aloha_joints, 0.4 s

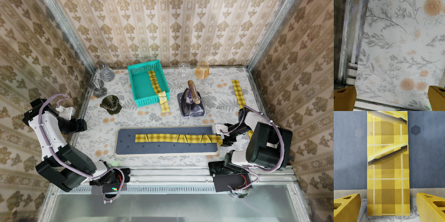R joints -25 79 33 -56 -28 -113, 158 -288 22, 2 49 -87, 100 -6 -2, 57. L joints 35 76 68 -72 6 28, 203 445 157, 19 3 -98, 18 -98 1, 70. Camera -124 1 852, 50 -1 -87, -7 -100 -3
[0.616, 1.318, 1.190, -1.264, 0.098, 0.486, 0.75, -0.437, 1.370, 0.583, -0.985, -0.486, -1.964, 0.61]

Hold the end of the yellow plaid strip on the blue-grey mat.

[0.616, 1.318, 1.190, -1.264, 0.098, 0.486, 0.76, -0.465, 1.402, 0.581, -0.961, -0.483, -1.996, 0.61]
